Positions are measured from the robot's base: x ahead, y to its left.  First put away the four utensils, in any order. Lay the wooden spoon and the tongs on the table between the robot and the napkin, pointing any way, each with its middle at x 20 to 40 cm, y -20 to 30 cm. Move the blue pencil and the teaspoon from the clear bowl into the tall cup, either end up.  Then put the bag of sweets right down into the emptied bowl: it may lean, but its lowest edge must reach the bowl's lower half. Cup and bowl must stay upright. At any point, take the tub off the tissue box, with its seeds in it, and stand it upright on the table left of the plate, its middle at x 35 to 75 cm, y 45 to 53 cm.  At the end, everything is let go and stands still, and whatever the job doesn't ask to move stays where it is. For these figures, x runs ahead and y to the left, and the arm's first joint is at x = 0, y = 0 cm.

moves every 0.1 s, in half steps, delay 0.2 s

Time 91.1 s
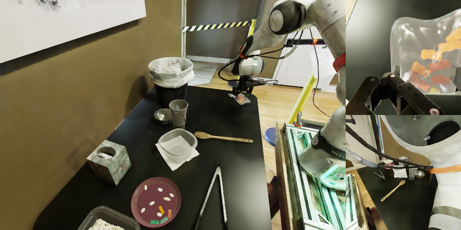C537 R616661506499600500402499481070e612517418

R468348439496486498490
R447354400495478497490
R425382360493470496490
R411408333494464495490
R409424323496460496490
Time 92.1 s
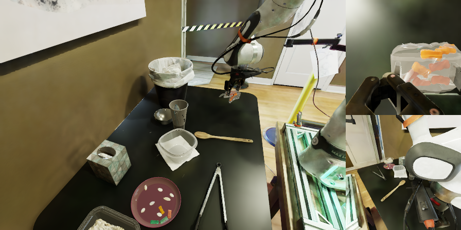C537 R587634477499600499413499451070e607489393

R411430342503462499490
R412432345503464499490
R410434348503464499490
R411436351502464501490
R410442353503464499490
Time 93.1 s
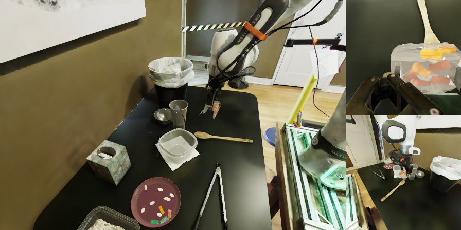C537 R544619422498600499452498412070e610475365

R407488369501464494490
R401496375501466494490
R386512396503468495490
R374528413503470495490
R372546461504480493490
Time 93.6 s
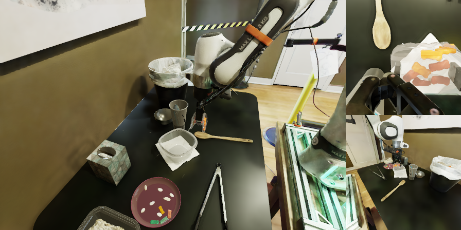C537 R523617393497600498477498403070e606475359

R372556501502490492490
R410546524504498493490
R446528531504502493490
R479510525504502493490
R496494521504502493490
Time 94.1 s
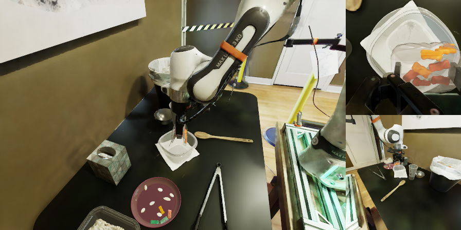C537 R502625384497600497490497401070e591482362

R504486520505502494490
R506484519505502494490
R508486515505504494490
R507490508503504495490
R505492503
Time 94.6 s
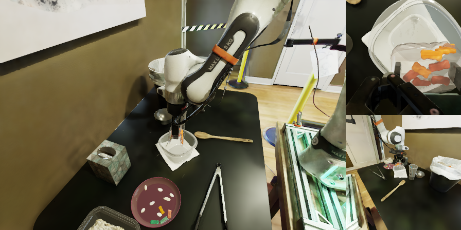C537 R500627386499600498490498401070e587485363

R504494497
R502496496
R502498496
hold
hold
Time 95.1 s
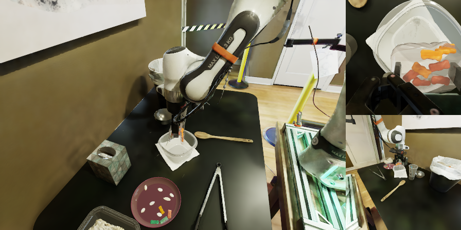C537 R500625387501600499488499401070e588485363

R504502500
hold
hold
hold
hold
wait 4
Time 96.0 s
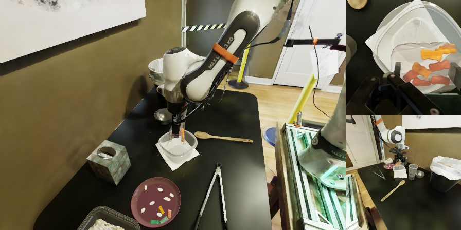C537 R501626387501600499488499401070e587485363

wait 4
R497530501
R497558501
R497580501
R494592504
R491590504
R488580505
R484572505
R481564506
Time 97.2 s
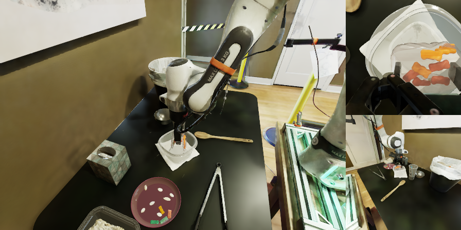C537 R503637386501600499489499401070e583489364

R479558507
R479554507
R479548507
R481544506
R481534506
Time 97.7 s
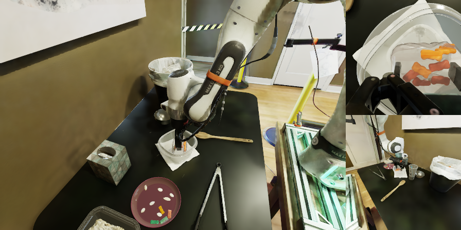C537 R503646386501600498489499401070e578494366

R481526506
R481520506
R481516506
R484516505502500501514
R484516505502500501514
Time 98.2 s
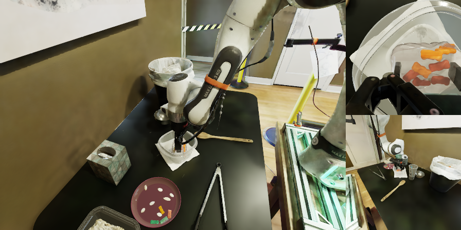C537 R502649386501600498489498401070e576496367

R487516504502500501514
R490512502502502501509
R495508502
hold
hold
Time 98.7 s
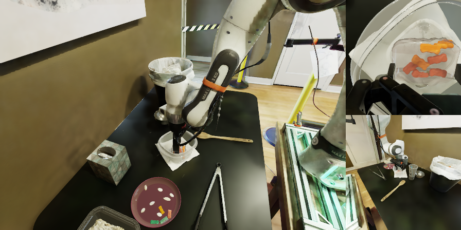C537 R500650387501600499489499401084e574498367

R502496501
R503496499
R503496499
R503496499
R503496499
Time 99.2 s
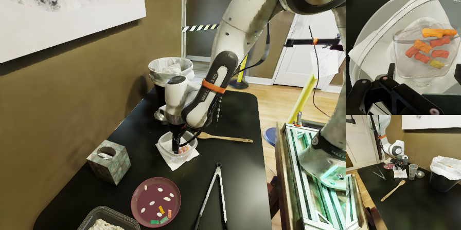C537 R500651387500600500488500401084e574498367

R503496499
R503496499
R503496499
R503496499
R503496499
R503498499
R504498500
R505498498
R505500498
R505500498
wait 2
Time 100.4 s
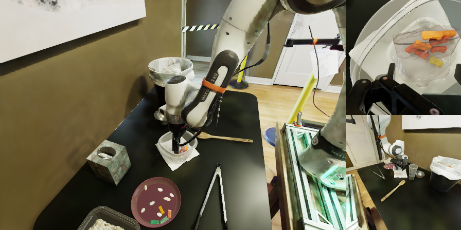C537 R500651387500600500488500401084e574498367

hold
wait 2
R497474501
R497446501
R500418500
R505400498
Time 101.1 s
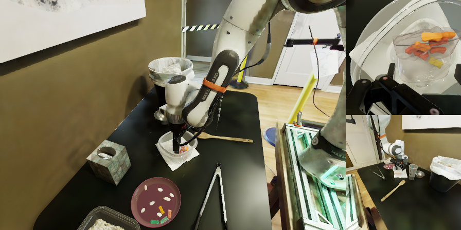C537 R500649387500600500488500401084e575497366

R512390495
R515388492
R528380485
R538374477
R555366469495500497500
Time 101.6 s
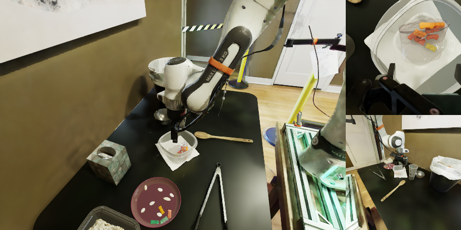C537 R499632388499600502488501401084e584488363

R567362464495500497500
R570370463495500497500
R568380467494498499500
R549420473494498499500
R531456482494498499500
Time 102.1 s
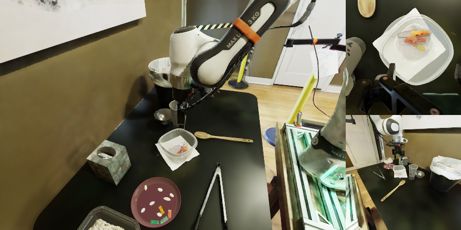C537 R507608385500600502488502401084e601476357

R516486486494496499500
R507500490495496497500
R500504491495496497500
R497502492494496499500
R496500496494496499500
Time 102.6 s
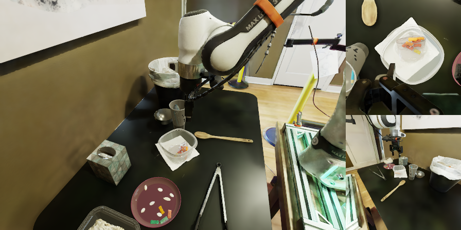C537 R512600383500600502487502401084e611472353

R496500498
R495500502
R493498501
R493498501
R493500501
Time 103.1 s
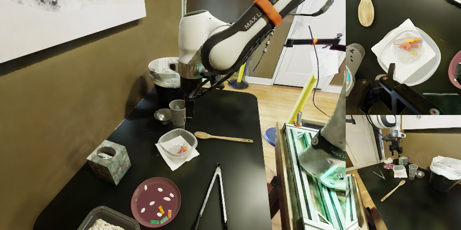C537 R513601382500600499489499401084e611472353

R495502502
R497504501
hold
hold
hold
